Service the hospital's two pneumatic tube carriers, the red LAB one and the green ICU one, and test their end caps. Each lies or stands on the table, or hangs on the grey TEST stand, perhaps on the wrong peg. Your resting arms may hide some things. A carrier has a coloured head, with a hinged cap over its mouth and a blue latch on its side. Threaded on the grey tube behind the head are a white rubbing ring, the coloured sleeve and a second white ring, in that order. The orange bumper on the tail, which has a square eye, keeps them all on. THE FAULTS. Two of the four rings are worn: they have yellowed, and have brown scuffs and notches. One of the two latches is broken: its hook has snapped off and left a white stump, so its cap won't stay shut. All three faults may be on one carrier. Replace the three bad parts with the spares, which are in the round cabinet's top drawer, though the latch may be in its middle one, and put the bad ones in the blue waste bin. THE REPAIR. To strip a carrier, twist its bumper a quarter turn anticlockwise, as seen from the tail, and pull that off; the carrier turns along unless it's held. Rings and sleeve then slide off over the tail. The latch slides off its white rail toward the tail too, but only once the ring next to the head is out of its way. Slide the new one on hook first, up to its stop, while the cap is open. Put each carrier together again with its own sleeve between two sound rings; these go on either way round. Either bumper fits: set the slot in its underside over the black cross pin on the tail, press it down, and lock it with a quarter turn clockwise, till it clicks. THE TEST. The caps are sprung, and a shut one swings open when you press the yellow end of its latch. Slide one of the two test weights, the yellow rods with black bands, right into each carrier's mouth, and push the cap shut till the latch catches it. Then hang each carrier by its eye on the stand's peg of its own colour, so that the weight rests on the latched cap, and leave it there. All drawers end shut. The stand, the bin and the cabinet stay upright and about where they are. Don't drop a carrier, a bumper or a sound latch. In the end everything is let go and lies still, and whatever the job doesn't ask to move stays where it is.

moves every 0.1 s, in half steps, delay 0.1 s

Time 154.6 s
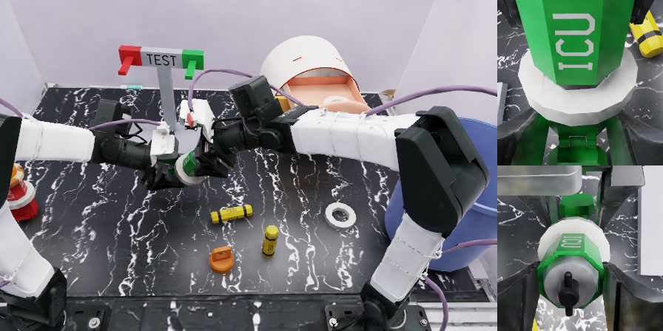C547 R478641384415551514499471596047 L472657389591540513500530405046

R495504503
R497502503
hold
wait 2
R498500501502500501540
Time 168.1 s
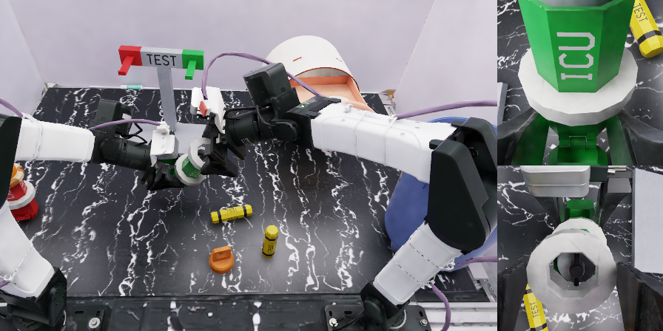C547 R482631380413547513498470595072 L472657389591540513500530405046

R497516510
R500514508
R503512505
R505510504
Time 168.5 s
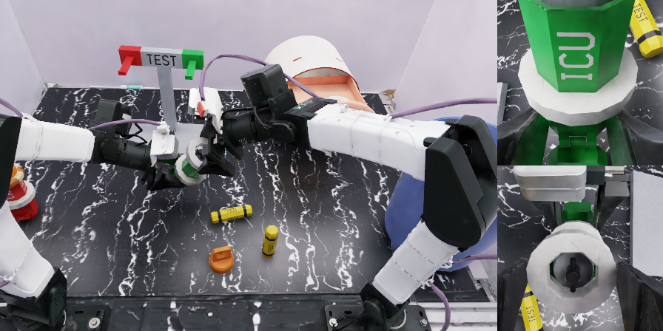C547 R481631381413547513498469595072 L472657389591540513500530405046

R505512504
R505512504
R506512502
R504512499
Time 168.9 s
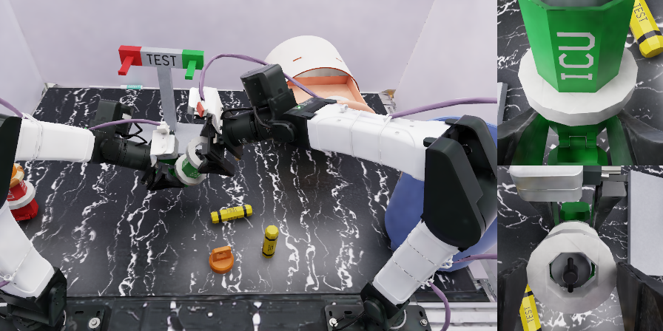C547 R481631381413547515499468595072 L472657389591540513500530405046

R505512497
R505512497
R505510497
R503506497
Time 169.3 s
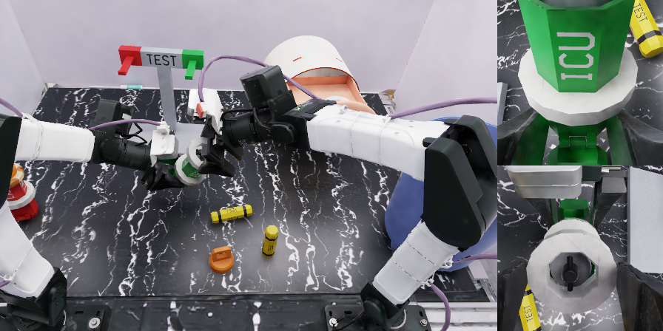C547 R481632381413548515500469595072 L472657389591540513500530405046

hold
hold
hold
hold
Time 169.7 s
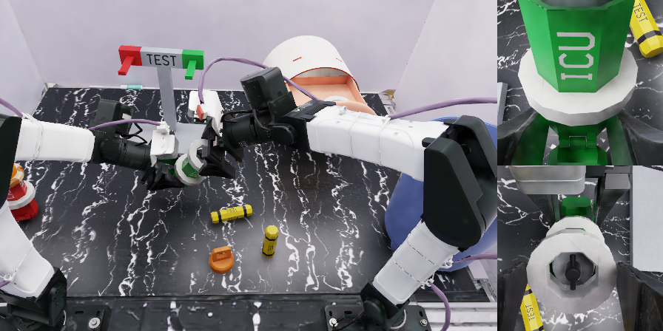C547 R481633381414548515500469595072 L472657389591540513500530405046

hold
R498502501
R495506503
R493510504
R490514506
R490520506
R490520506
R491514504
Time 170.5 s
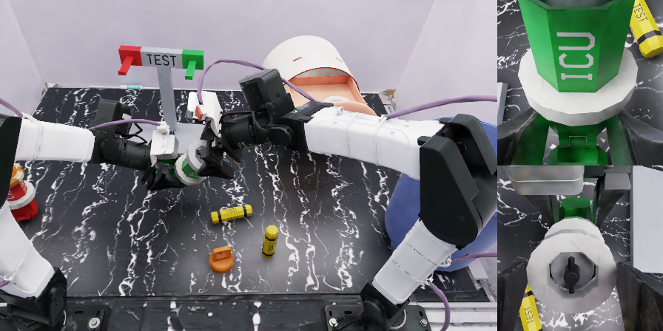C547 R480635382413548515500469595072 L472657389591540513500530405046

R495510505
R495508503
R498506501
R498506501
R498506501
R498506501
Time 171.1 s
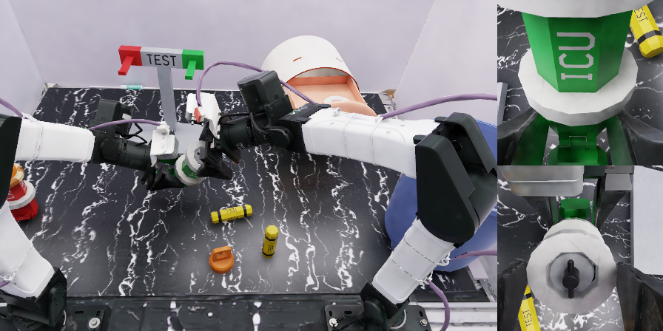C547 R480635382413548515500469595072 L472657389591540513500530405046

R498506501
hold
hold
hold
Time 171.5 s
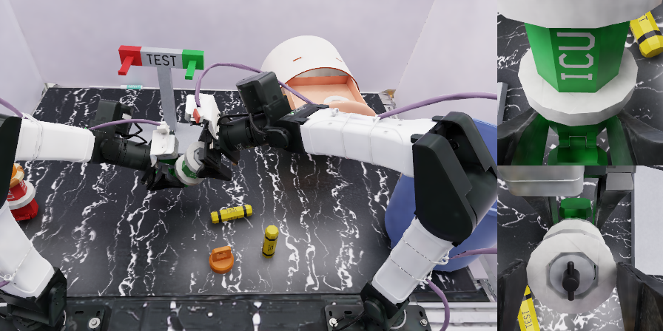C547 R480636382413548515500469595072 L472657389591541513500530405046

R500500500500500500516
R500500500500500500517
R500500500500500500516
hold
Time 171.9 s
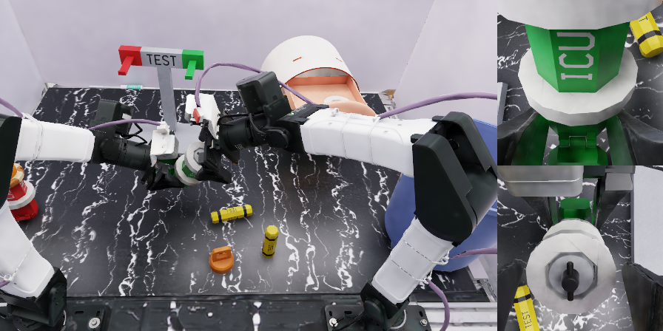C547 R480636382413548515500469595087 L472657389591541513500530405046

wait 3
R516486494
R532472490
R561466488
R587458485
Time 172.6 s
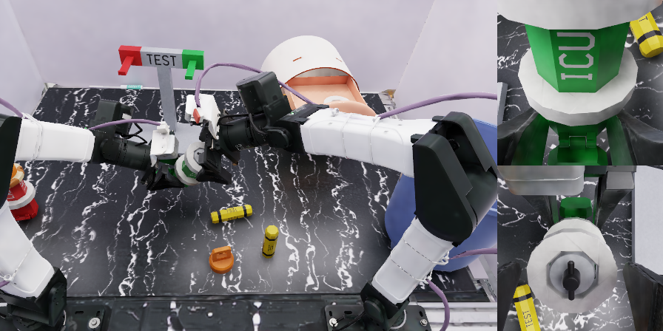C547 R481636382414549515500470595087 L472657389591541513500530405046

R598460483
R589470477
R561504442490490491500
R543532412480488482500
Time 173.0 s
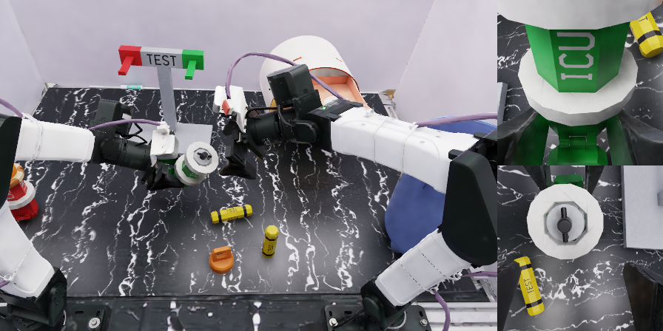C547 R494631381414548518503469595087 L472657389591541513500530405046

R529558386472488465500
R523574371469488454500
R516580382472488436500
R517586399476492423500
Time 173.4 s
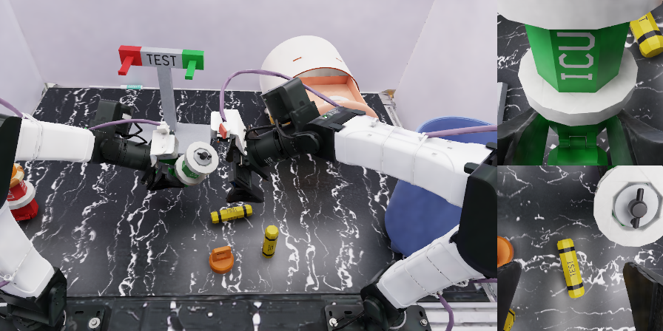C547 R495640364423563504490482598087 L472657389591541513500530405046

R510582424483492412500
R505570443492492409500
R510556455502492411500
R518548457508490411500
